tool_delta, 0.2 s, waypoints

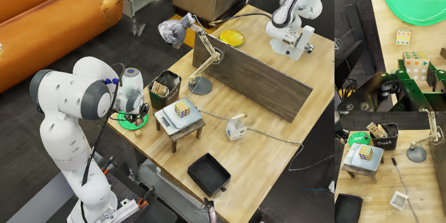R -147 1152 793, 0 100 -2, 79 1 62, 29. Camera 1295, 0 80 60, 100 0 0

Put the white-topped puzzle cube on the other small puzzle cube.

R517495532499502508471
